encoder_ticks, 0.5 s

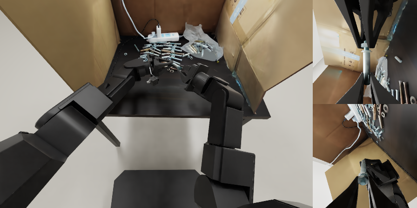R joints -12 -11 -9 -99 -104 -52 25, 612 -75 151, 80 56 -23, -50 38 -78, 16. L joints 40 -8 -45 44 -46 8 57, 657 -38 136, 20 -98 7, -20 -11 -97, 10. Torso joints 60. Base. Camera 220 25 555, 50 0 -87, -1 -100 0
1912,1927,1944,918,864,1459,2335,16,2502,1954,1535,2554,1530,2139,2699,10,60,0,0,2048

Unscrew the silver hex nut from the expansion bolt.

1938,2072,2137,932,1044,1702,2374,0,2497,1953,1536,2562,1531,2131,2693,0,60,0,0,2048
